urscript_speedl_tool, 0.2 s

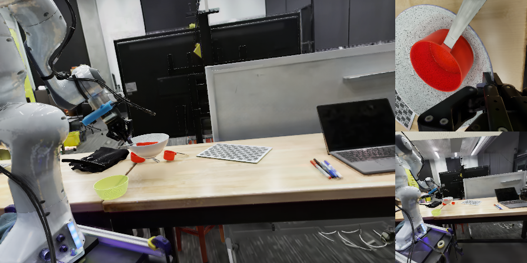R -315 254 985, 42 91 -5, -89 42 16, 5. Camera 386, -3 23 97, 99 12 0

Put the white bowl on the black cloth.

speedl(in_tool([-0.050, 0.121, -0.057, 0.00, -0.08, -0.11]), a=5)
rq_move(255)
